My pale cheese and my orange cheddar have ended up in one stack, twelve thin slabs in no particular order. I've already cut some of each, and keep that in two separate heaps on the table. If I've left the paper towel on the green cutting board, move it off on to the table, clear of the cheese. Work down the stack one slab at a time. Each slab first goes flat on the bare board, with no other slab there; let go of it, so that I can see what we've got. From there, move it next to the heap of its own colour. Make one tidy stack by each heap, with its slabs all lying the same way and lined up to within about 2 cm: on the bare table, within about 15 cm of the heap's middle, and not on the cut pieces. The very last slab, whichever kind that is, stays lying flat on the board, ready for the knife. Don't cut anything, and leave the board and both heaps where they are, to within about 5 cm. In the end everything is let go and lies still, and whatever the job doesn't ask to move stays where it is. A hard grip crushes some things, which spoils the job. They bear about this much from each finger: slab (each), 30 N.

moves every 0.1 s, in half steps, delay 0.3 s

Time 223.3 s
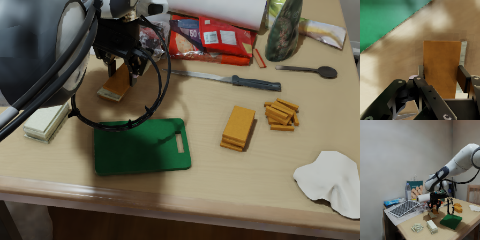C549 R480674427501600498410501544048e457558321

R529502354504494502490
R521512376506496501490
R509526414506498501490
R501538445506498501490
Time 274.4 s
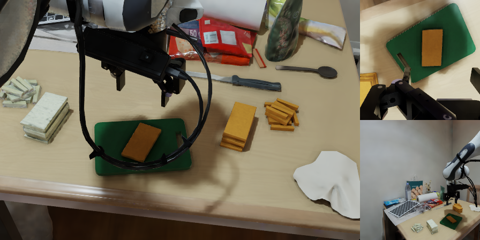C549 R492650393500600500407500538082e458527294

hold
hold
hold
hold
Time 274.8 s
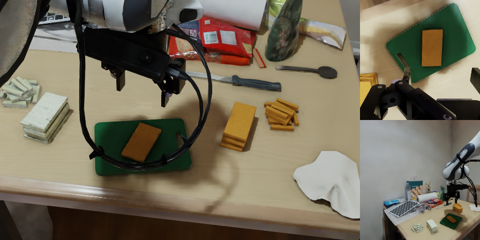C549 R492650393500600500407500538082e458527294

done
